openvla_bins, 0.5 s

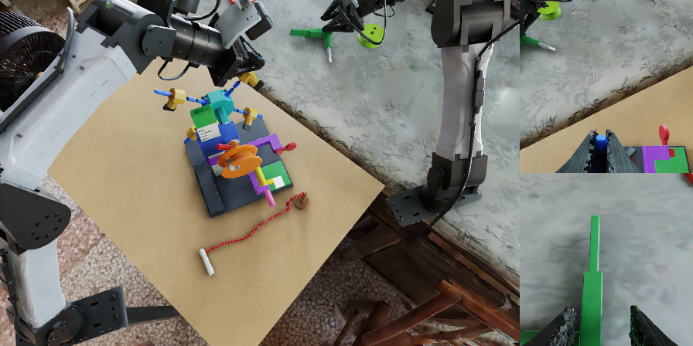R 178 -402 867, -78 19 59, -3 -96 27, 36. L -5 -196 573, 73 0 68, 35 86 -37, 8. Camera 709, -2 -37 -93

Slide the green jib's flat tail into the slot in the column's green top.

114 136 135 125 124 126 94 128 128 127 128 129 129 13
